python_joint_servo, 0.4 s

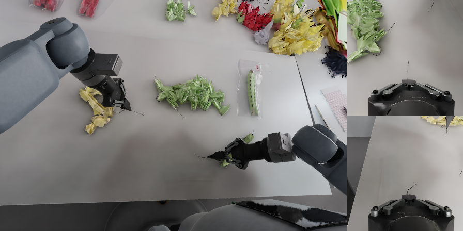R joints -68 31 5 125 9 -28 -50, 247 -80 32, 5 64 -77, 100 -8 -1, 0. L joints 0 -32 47 -90 -16 6 71, 411 175 32, -15 -48 -86, -95 30 0, 0. Camera 135 204 715, 34 -23 -91, -7 -97 22
right.servo_j([-1.184, 0.544, 0.085, 2.189, 0.157, -0.490, -0.866])
right.gripper.move(0.000)
left.servo_j([0.001, -0.563, 0.817, -1.568, -0.283, 0.107, 1.232])
left.gripper.move(0.000)

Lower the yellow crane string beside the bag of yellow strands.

right.servo_j([-1.225, 0.493, 0.154, 2.210, 0.214, -0.484, -0.853])
left.servo_j([-0.010, -0.537, 0.805, -1.578, -0.300, 0.123, 1.242])
